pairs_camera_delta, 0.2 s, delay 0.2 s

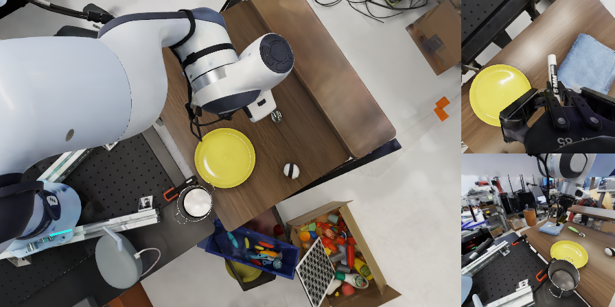R -26 -142 811, -31 7 95, 18 -98 13, 16. Camera 906, 0 -14 -99

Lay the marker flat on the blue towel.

position x=-6 y=-63 z=+36 rotation rx=+1.1 ry=-7.8 rz=+2.7 grip=-16
